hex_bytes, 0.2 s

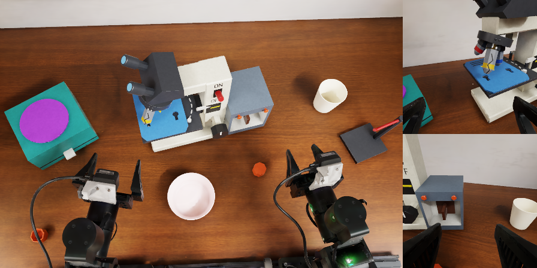R 235 716 240, -21 15 97, 98 0 22, 58. L -176 698 209, 14 8 99, 99 5 -14, 92. Camera 888, 1 93 37, 100 -1 0

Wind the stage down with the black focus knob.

7BA6EA8D28AA78B9915F7800800800800800800000
